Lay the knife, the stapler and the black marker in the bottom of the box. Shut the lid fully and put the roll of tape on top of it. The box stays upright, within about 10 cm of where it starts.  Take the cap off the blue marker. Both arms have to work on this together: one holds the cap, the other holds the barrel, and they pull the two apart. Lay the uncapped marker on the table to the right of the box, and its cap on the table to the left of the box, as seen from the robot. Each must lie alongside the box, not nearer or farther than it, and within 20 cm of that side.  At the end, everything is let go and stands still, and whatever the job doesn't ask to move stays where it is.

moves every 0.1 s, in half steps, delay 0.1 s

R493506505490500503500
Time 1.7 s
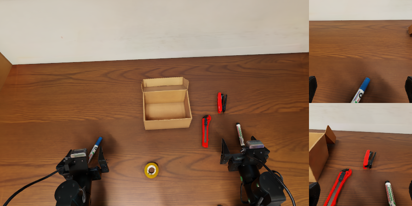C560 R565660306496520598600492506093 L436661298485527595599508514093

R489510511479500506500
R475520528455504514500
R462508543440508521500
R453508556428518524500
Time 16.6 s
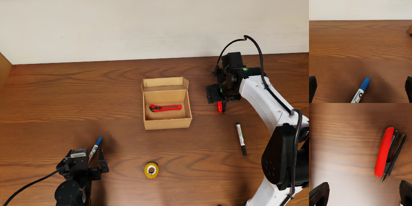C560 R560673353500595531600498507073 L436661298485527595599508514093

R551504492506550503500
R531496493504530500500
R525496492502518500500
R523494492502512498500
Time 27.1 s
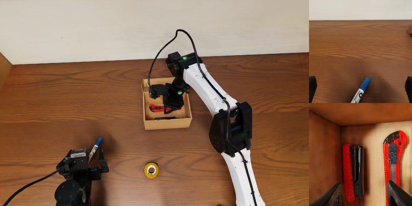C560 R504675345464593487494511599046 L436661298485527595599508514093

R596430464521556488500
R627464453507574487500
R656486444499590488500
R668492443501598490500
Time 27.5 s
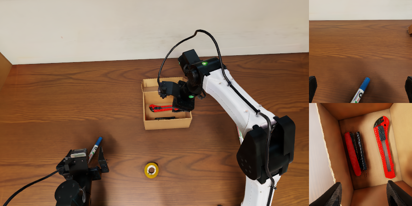C560 R516665339466594507518499598046 L436661298485527595599508514093

R662496440501598492508
R652500441501596494508
R652510443502598496500
R656518440502600496500
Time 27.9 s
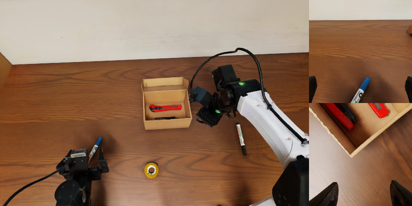C560 R541667329475595519562500579053 L436661298485527595599508514093

R656522438502598496500
R650522439504596496500
R644524439504594496500
R642526438504592496500
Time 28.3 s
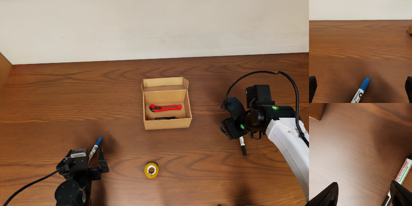C560 R565671319487595529592501539053 L436661298485527595599508514093

R613520452504572496500
R582514463505554494500
R544504478505532494500
R525498486505518494500
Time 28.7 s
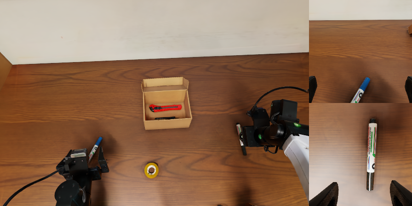C560 R581675312496595532600502505053 L436661298485527595599508514093

R517496491505512494500
R515496493503508492500
R513496493503508492500
R513496493505508492500
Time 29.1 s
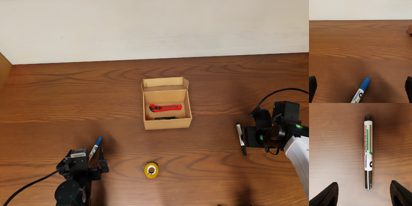C560 R582675312497595532600503502053 L436661298485527595599508514093

R510496495503506494500
R509498495
R506500497
hold
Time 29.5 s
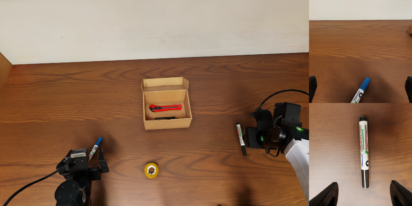C560 R584675311500594533600500499053 L436661298485527595599508514093

hold
hold
hold
R499516506
R499532514
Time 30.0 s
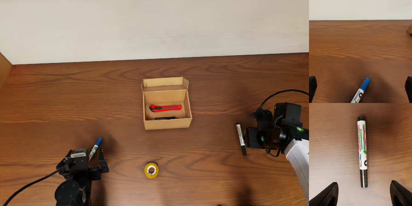C560 R584675311501594534600499499053 L436661298485527595599508514093

R500568528
R497600534496498502500
R494610524492498503500
R489604513490496503500
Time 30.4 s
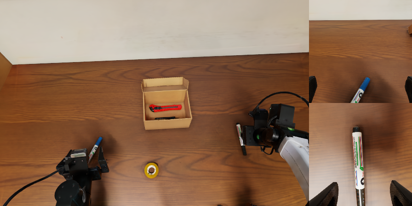C560 R586685317502593537600499498053 L436661298485527595599508514093

R487574507492496501500
R486554503492496501500
R488530501494496501500
R490520501
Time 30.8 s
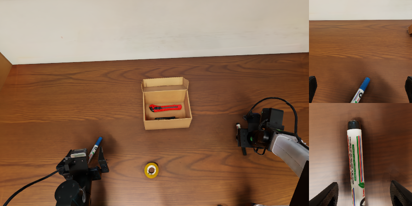C560 R586695318502594535600499498053 L436661298485527595599508514093

R490514501
R488514501
R488514501
R488514501
R492510499
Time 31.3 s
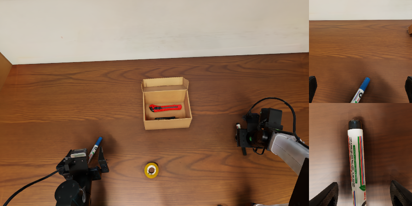C560 R586696318501594534600499498053 L436661298485527595599508514093

R496504502
R496502502
hold
hold
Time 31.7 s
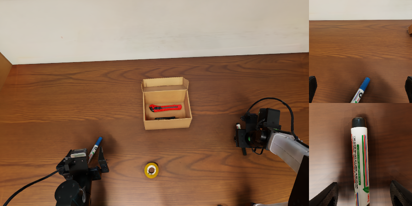C560 R585697318501594533600499499053 L436661298485527595599508514093

hold
hold
R500500500500500500460
R500500500500500500460
R500502498500500500468
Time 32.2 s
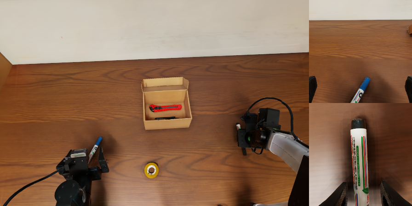C560 R585697319502594534600498499024 L436661298485527595599508514093

R496502498500500502485
R496502498500498502487
R496502498500498502487
R496502498500500502487
R494488497500498502490
R492474499500496502490
R473434508500478500490
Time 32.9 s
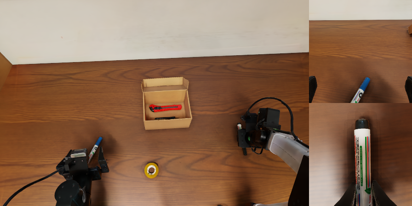C560 R585697318502594533600498499015 L436661298485527595599508514093

R456396524502462498490
R429364554512440495490
R415344581522426496490
R392354581522418498490
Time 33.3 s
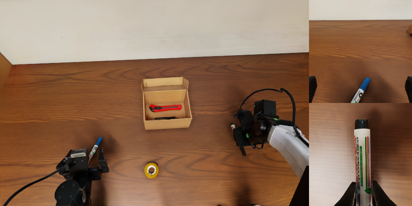C560 R575687317494597523598502519015 L436661298485527595599508514093

R381368578522414498490
R363392574518410500490
R351412573514408499490
R347432571514408499490
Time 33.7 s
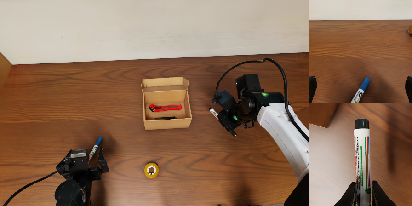C560 R554668327483596522580500560015 L436661298485527595599508514093

R347444571516410501490
R347458567516412503490
R345466567514414505490
R350474563513416507490
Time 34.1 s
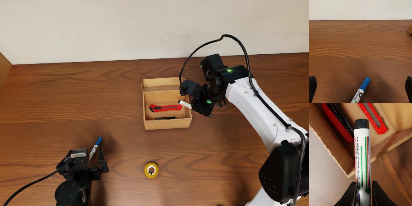C560 R529663337475596513544499590015 L436661298485527595599508514093

R354478561515418509490
R389476548515434509490
R420476537515450509490
R460472523513470507490
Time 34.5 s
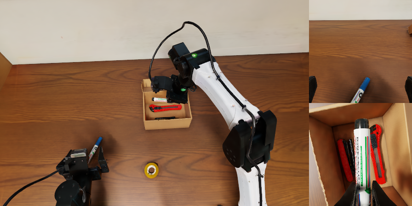C560 R507664345469595504507498600015 L436661298485527595599508514093

R480474516511484507490
R491476509508490505490
R493480507506494505490
R493482509506494505490
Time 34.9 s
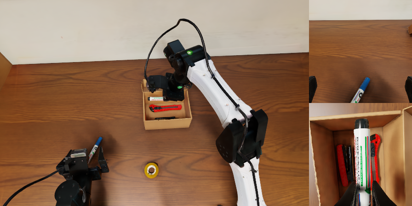C560 R504662346468595503499496600015 L436661298485527595599508514093

R493484507506496505490
R495486506504498504490
R498492504
R498492504
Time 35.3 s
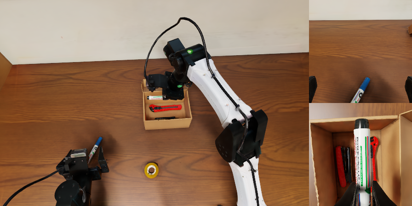C560 R503661347467594504497494600015 L436661298485527595599508514093

R500496502
hold
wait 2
R504514498498500500490
R505528494494498499490
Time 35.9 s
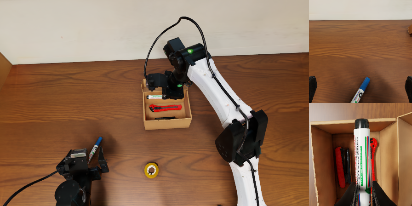C560 R503660347466594505497494600015 L436661298485527595599508514093

R507562489488496499490
R512590481482496496490
R516614479480496496490
R518624480480498496490
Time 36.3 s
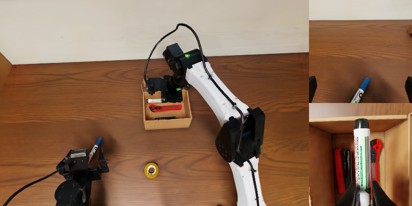C560 R502669347465594501494497600015 L436661298485527595599508514093

R518624480480500496490
R522620480480502496490
R522596484486502497490
R519576488490502497490
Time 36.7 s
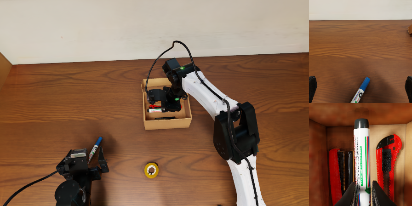C560 R502686345466594495493503600015 L436661298485527595599508514093

R517554489492502497490
R515542489492502497490
R515534489492502497490
R515528489492502497490
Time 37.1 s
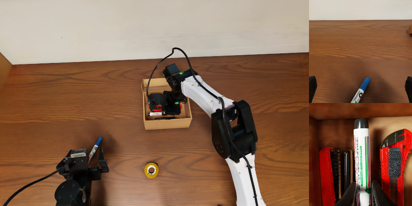C560 R503692345466594494493504600014 L436661298485527595599508514093

R515524489492502497490
R515522489494502497490
R517522489494502497490
R517522489494502497490
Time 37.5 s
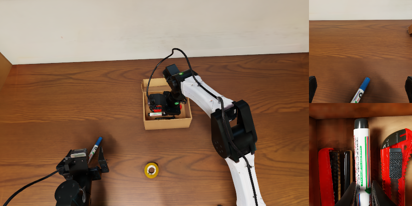C560 R503693345466594493493505600014 L436661298485527595599508514093

R513514493
R508508497
R502506498
hold
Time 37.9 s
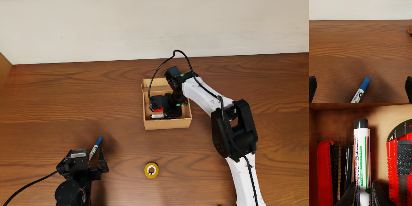C560 R505695344467594492494507600014 L436661298485527595599508514093

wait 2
R500502498498500500514 L513500507498500498500
R500500498500500500513 L529500517496502496500
R500482500500500500510 L561496538491500491500
R500462500 L580490553489494489500
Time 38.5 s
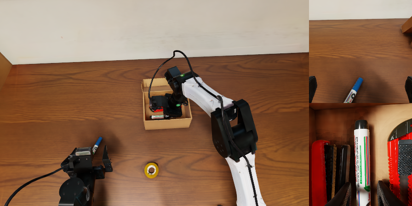C560 R505695344467594491494507600026 L441662300491529595599508508093

R495410506506500501500 L590480566487488489500
R488358519514500503500 L582470572491478487500
R487326531523502508500 L591464580495478488462
R488310541531504513500 L603462587499482488462
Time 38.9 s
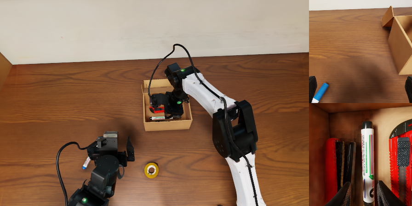C560 R505687342469594487494512599026 L461663310496542591600506502083

R524320548530516527500 L612470592501486488481
R559332561527528541500 L618474593501488488500
R610368572521538556500 L620490591503492492500
R634402576516542568500 L623502589503494494500
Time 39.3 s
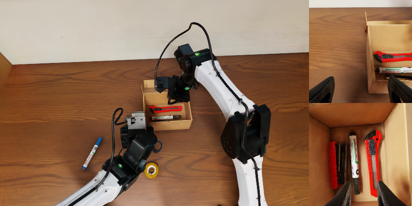C560 R511667350457590500502501600026 L482663325495547588600504503055

R631456560510536569500 L596518569504496496500
R612490548510528571500 L571526555506496497500
R578528531512520569474 L535534531506494499500
R551548519514516568474 L516540520504494498500
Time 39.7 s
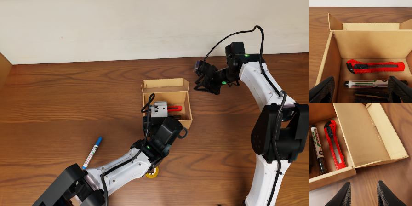C560 R538668365432570522528497596017 L498669336497547588600502503055

R518568500510510563493 L505532509504494500500
R499584488505508559500 L500526504
R486576479494504548500 L496522500
R482560472483502537500 L494522497
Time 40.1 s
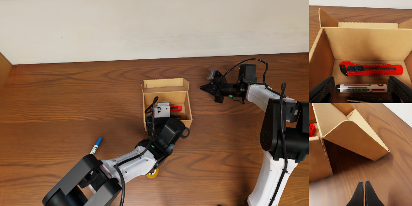C560 R543682369418543537536489593000 L500672338496545589600500504055

R485518483484502523500 L494522495
R493492493489502515500 L494522495
R496486498493502509500 L494522495
R498488500495500506500 L494522495
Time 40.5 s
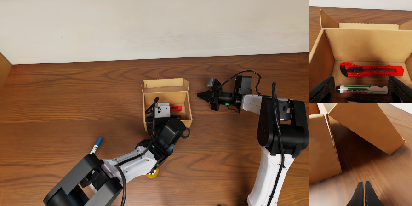C560 R542688366414536535537499593000 L500672338495544590600500505055

R498490500 L494522495
R500490502 L496522496496502504500
R500490504 L497520494494502503500
R500490504 L497520494494502503500
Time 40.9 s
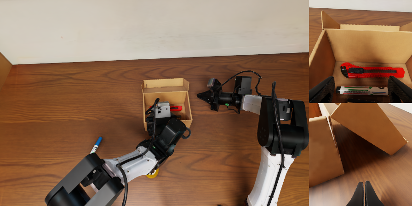C560 R541688366413535534537501593000 L499672338494543590600500506055

R501490506 L499520494494502503500
R501490506 L499520494494502503500
R501490506 L499520494494504503500
R501490506 L499520494494504503500
